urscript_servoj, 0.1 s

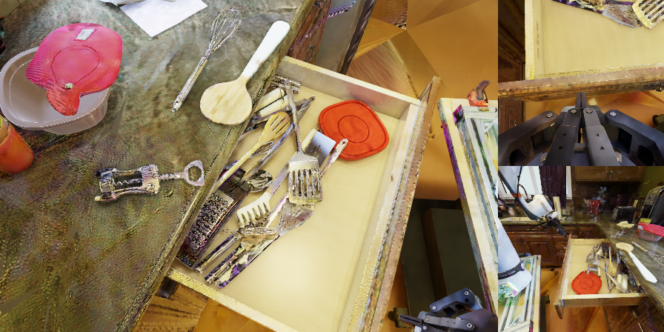R joints 22 -7 26 -153 -54 144 118, 350 267 -18, 47 -23 -85, -45 -90 0, 0. Camera 593 288 514, 3 -45 -89, -100 -7 0
servoj([0.3787, -0.1150, 0.4561, -2.6621, -0.9351, 2.5064, 2.0656])
rq_move(254)

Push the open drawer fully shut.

servoj([0.3741, 0.0333, 0.4755, -2.6168, -1.1086, 2.4956, 2.2472])
rq_move(255)
